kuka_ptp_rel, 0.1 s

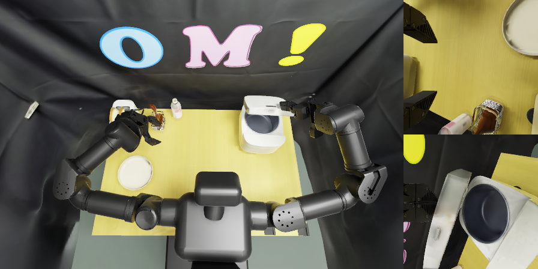R joints -104 -79 73 -100 88 -76 -5, 523 -355 347, 61 32 -73, -46 89 0, 0. L joints 63 99 81 -128 -140 -53 70, 389 266 255, 4 -45 -89, 100 10 0, 90. Camera -25 44 1283, 38 0 -93, 2 -100 0

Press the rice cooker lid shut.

R: PTP_REL {A1 1.79, A2 -3.21, A3 1.37, A4 -3.75, A5 -0.69, A6 3.27, A7 1.03}
L: GRIP(89.3)
